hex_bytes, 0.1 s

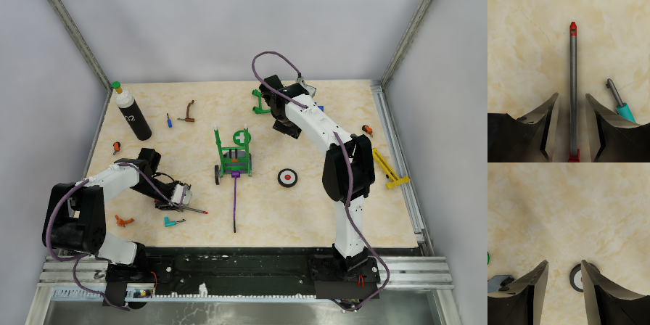R 128 813 572, 35 84 41, 83 -8 -56, 37. L -237 919 360, 66 74 -12, -24 6 -97, 30. Camera 946, -3 87 49, 100 4 0

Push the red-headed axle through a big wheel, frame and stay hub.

8008008008008008009598008008008077F5810A7D
